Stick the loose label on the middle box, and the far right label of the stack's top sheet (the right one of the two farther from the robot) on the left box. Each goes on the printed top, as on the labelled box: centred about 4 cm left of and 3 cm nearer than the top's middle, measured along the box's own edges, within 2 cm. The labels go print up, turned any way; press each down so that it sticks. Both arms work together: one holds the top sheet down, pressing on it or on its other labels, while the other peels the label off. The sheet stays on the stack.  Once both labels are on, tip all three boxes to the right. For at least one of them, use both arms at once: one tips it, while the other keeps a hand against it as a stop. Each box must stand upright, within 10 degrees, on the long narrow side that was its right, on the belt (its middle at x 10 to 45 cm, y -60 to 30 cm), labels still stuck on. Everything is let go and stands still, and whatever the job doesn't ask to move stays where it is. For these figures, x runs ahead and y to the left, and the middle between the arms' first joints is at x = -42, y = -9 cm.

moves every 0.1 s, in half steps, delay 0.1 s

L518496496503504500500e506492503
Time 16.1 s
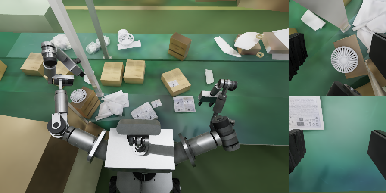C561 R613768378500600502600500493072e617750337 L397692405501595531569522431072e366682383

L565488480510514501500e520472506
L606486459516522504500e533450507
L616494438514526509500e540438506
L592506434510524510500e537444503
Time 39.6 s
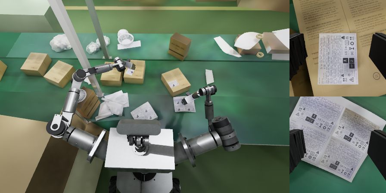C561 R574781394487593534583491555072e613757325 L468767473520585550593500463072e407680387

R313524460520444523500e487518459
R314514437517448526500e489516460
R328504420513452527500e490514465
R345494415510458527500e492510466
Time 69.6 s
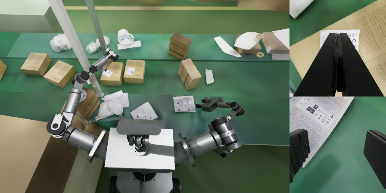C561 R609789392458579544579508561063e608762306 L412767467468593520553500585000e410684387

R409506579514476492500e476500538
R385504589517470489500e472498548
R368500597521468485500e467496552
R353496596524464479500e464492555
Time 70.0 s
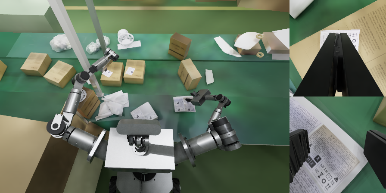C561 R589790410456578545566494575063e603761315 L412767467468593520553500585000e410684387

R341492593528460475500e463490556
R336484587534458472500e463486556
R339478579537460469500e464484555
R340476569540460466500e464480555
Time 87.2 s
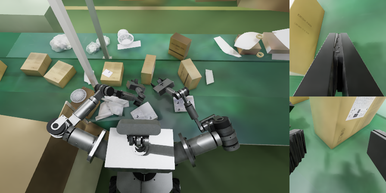C561 R521766431458553574582488556071e599758331 L471784446468553579586550502000e445696370

R504496496 L506482483
R504496496 L504482484
R503494497 L503482483e489486511
R504494496 L503482483e487488510
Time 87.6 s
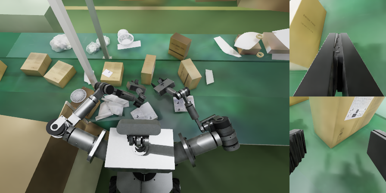C561 R522765431458553574582488556071e599758331 L472780443468552579586550502000e445692371

R504494496 L503484483
R506496497 L504482484
R504494496 L506482483
R504494496 L504482482500500500514
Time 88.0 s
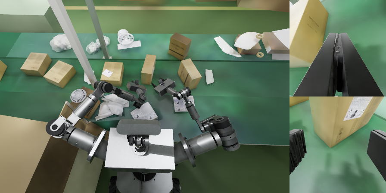C561 R523764430458553574582488556071e600758330 L473776439468552579586550502000e444689372

R503494497 L503482483500500500509
L503490492e490498507
R503498497 L503492492499500499511e489500508
R503496497 L501490487499500499512
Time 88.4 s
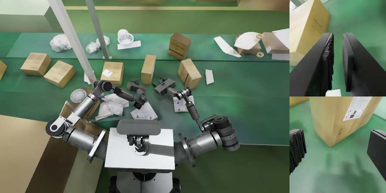C561 R524763430458553574582487556071e600758330 L474773437468552579587550502014e444687372

R503496497 L501490490
R506490494 L503488489500500500518
R511484492 L503484483500500500518
R513480490 L504482482501500499522
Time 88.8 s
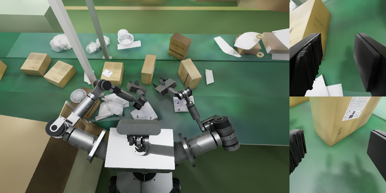C561 R525762428458553574582487556071e601758330 L474771434468552579586550501038e443685373

R511482492 L504482484501500499518
R500480500 L503482483500500500519
R491480506 L503482483500500500515e493496504
R494488506 L504490490e491502506
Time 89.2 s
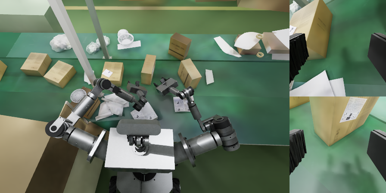C561 R526758427458553573582487556071e601758331 L475767430468552579587550502071e443683372

R499496501
hold
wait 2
L493500507501500499500e494496503
L479498527506496492500e483488511
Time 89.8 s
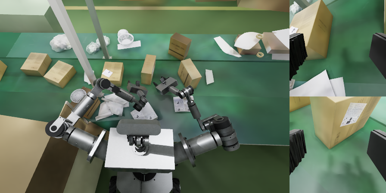C561 R525757428457553574582487556071e601757332 L475766430469552579587549502073e442682373

L457494551510490482500e472478520
L436494566513486476500e460468525
L421494570514484472500e455464525
L408496566513482470500e449462525
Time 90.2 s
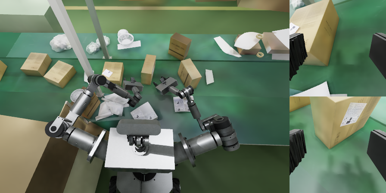C561 R525757428457553574582487556071e601757332 L464766440470551580593535513073e436678377

L401500556510480473500e449466522
L405504544506480477500e453470518
L422504529504484482500e462476513
L450502515501490487500e475486508
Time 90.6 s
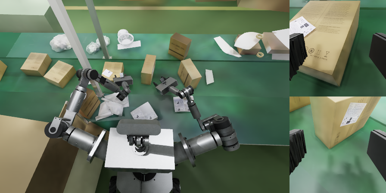C561 R525757428457553574582487556071e601757332 L445767451469552579595514528073e426671382

L480500506e489494503
hold
hold
hold
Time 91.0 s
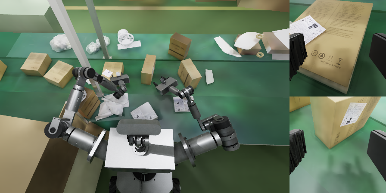C561 R525757428457553574582487556071e601757332 L440767452468553578594511531073e423669383

hold
L501504499500500500482
L501510499500500500482
L501514501500500500476
L501514501500500500480
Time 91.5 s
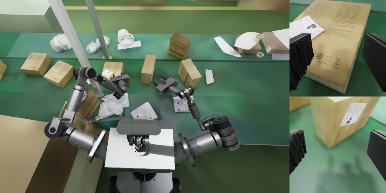C561 R525757428457553574582487556071e601757332 L441768453468553579595510531050e424670382

L501514499500500500475
L501516499500500500479
L500510500500500500493
L500510500500500500480
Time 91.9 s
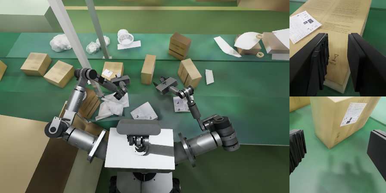C561 R526757428457553574582487556071e601757332 L441771452468553579595510531021e425673382

L500510500500500500480
L501510499
L501506499
L501506499
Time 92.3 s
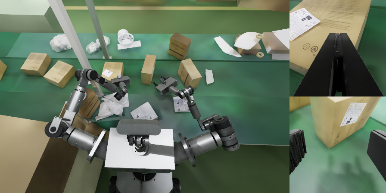C561 R526757428457553574582487556071e601757332 L442773452468553579595510531000e425674383

L500508500
L499508499e493514504
L500506497e493514504
L501506496
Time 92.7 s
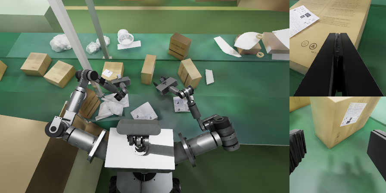C561 R526757428457553574582487556071e601757332 L442774452468553579595511531000e425676383

L500504497
L499504496
L499506496
L499506499
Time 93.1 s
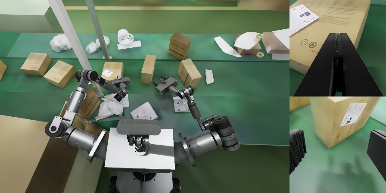C561 R526757428457553574582487556071e601757332 L442774452469552579595510531000e424676383

L500504497
L500504497
L500506497
L500506497
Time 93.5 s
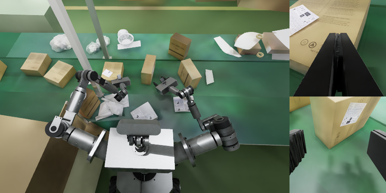C561 R526757428457553574582487556071e601757332 L442774452469552580595510531000e424677383

L500508497e492514503
L500508497e490514504
L500510494
L500508494
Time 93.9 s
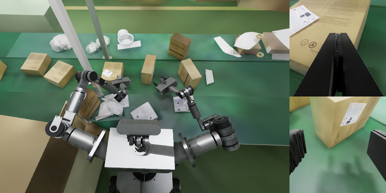C561 R526757428457553574582487556071e601757332 L442774452468551580595510531000e423678383

L500506497
L500506497
L500506497
L500506497
L500506497
L499504499
L500506497
L500506497
L500506497
L500506497
L500506497
L500506497
L500504497
L500496500
L500488503
L497484506
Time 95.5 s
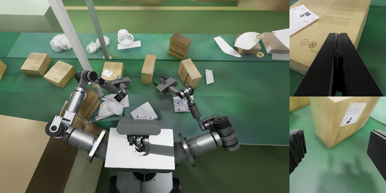C561 R526757428457553574582487556071e601757332 L442774452469552580595510531000e423678384

L493480510
L493490507
L493502501
L496508499
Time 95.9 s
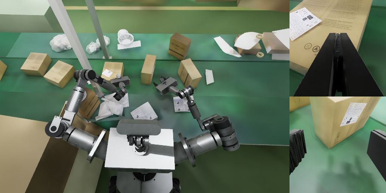C561 R526757428457553574582487556071e601757332 L441773452469553579595510530000e421676384

L500510497
L499514493
L499514490
L500514492
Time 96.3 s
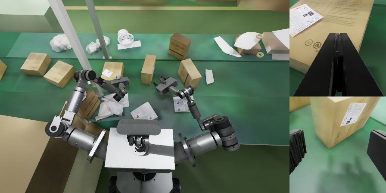C561 R526757428457553574582487556071e601757332 L440774452469552579595510531000e422677384

L499514493
L504508496499502504500
L507504499497504508500e500510500
L513504499493508513500e504506499
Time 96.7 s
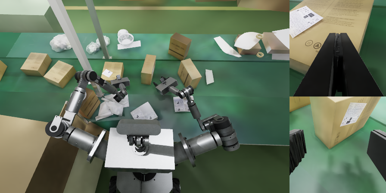C561 R526757428457553574582487556071e601757332 L440774452468550580594513530000e423678384

L514506497490512516500
L518504499491514517500
L521504499491512517500
L521504499491512517500
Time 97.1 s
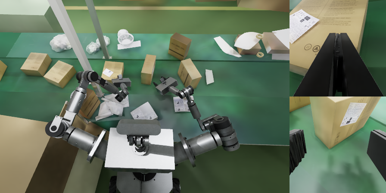C561 R526757428457553574582487556071e601757332 L443774452467551580594527522000e425678383

L520506500493514518500
L500500500500500500500
L500500500500500500500
L500520492490510513500
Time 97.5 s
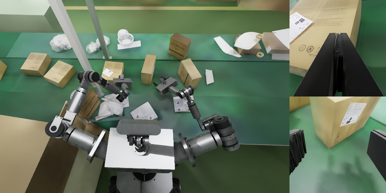C561 R526757428457553574582487556071e601757332 L443774452467551579593533518000e426678382

L496504496
L489502497
L492504497
L496504499
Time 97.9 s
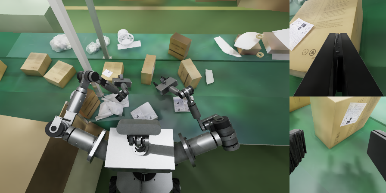C561 R526757428457553574582487556071e601757332 L443774452469551580593533515000e426677382

L497502497
L500504497
L500504497
L500504497
L499494499500498497500
L497482500501496493500
L489484503506490483500
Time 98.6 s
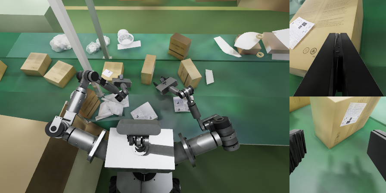C561 R526757428457553574582487556071e601757332 L443774451469552580593532516000e425677383

L486486506509484475500
L489494503504488484500
L493498501501494493500
L496500501503496494500
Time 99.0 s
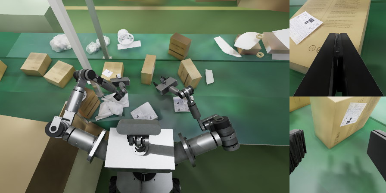C561 R526757428457553574582487556071e601757332 L440772451468553579595520525000e421675384

L496500501503496494500
L496500501501496496500
L496500501501496496500
L497500500503498494500
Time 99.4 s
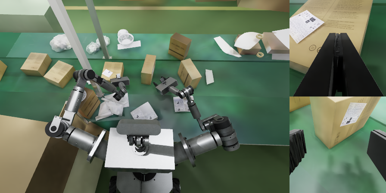C561 R526757428457553574582487556071e601757332 L440772452468553579595515528000e420675384

L494500500503498494500
L494500500501496496500
hold
hold
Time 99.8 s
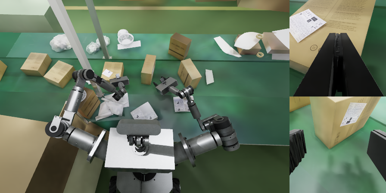C561 R526757428457553574582487556071e601757332 L439772452468553579595512530000e419676385

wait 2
L506506500
L511512500
L507512499
L501512496
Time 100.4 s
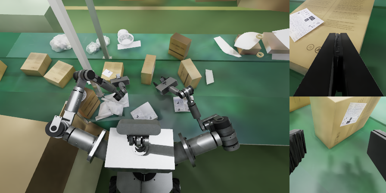C561 R526757428457553574582487556071e601757332 L440773452468552579595511531000e420677384

L500512494
L499510493
L499506496
L499508496
